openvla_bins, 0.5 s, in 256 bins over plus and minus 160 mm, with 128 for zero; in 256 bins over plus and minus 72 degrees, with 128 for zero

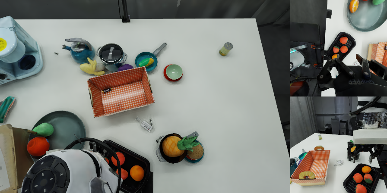R -136 223 557, 0 31 95, -18 -94 30, 71. Camera 782, 0 -29 -96

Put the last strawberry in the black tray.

128 128 129 128 128 128 203
